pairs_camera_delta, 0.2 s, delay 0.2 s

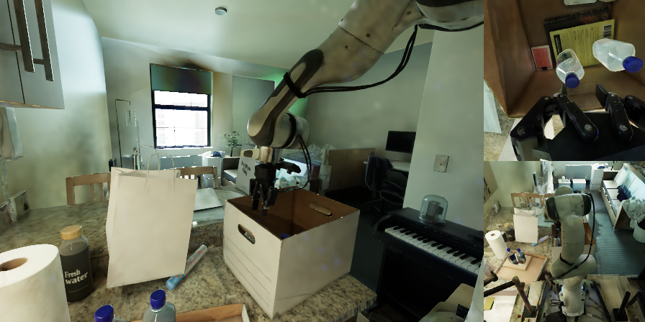R 59 167 698, -13 98 12, 45 16 -88, 54. Camera 558, 3 -98 -19

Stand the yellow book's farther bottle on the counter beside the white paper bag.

position x=-5 y=+1 z=+9 rotation rx=+0.5 ry=-0.6 rz=+0.7 grip=+1
